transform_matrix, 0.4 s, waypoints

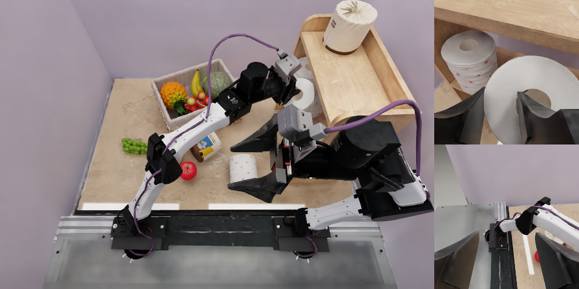R 17 -22 545, 6 100 -2, 100 -6 0, 70. L 377 -239 365, 44 -90 -7, -90 -44 0, 34. Camera -159 8 945, 48 0 -88, 0 -100 0
right matrix: 0.004 0.998 0.062 0.017 0.016 -0.062 0.998 -0.022 1.000 -0.003 -0.017 0.545; gripper: 0.070
left matrix: 0.030 -0.899 0.437 0.377 -0.059 -0.438 -0.897 -0.239 0.998 0.002 -0.066 0.365; gripper: 0.034

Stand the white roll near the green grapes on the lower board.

left matrix: 0.047 -0.893 0.448 0.379 -0.066 -0.450 -0.890 -0.255 0.997 0.012 -0.080 0.343; gripper: 0.000
